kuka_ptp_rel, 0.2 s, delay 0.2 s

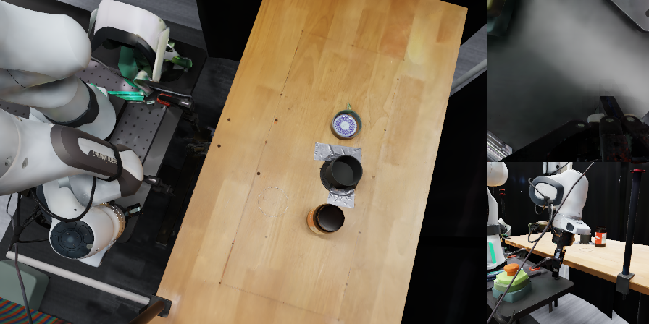R joints -52 10 5 -168 2 166 -2, 173 -194 6, -15 15 -98, 74 67 -1, 0. Camera 492 -150 949, -8 20 -98, 93 37 0

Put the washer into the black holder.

PTP_REL {A1 -0.08, A2 -0.73, A3 0.00, A4 0.08, A5 0.12, A6 -0.85, A7 -0.10}
GRIP(40.4)
